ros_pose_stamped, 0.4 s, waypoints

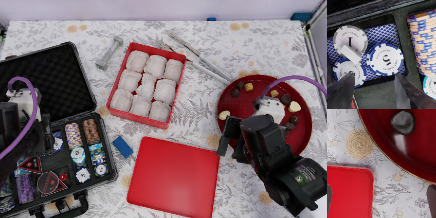R 276 -208 125, 61 -4 -79, -18 -98 -10, 88. L 303 309 113, 54 5 -84, 3 -100 -5, 36. Camera 146 -1 755, 34 -2 -94, -3 -100 1
right_pose: {position: {x: 0.2763, y: -0.2077, z: 0.1252}, orientation: {x: -0.941, y: 0.103, z: -0.322, w: 0.016}}
right_gripper: {position: 0.0878}
left_pose: {position: {x: 0.3033, y: 0.3091, z: 0.1134}, orientation: {x: -0.959, y: -0.006, z: -0.284, w: 0.026}}
left_gripper: {position: 0.0355}

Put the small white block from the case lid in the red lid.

right_pose: {position: {x: 0.2764, y: -0.2077, z: 0.1253}, orientation: {x: -0.941, y: 0.103, z: -0.322, w: 0.016}}
left_pose: {position: {x: 0.3112, y: 0.3269, z: 0.1090}, orientation: {x: -0.953, y: 0.252, z: -0.166, w: -0.030}}
left_gripper: {position: 0.0360}
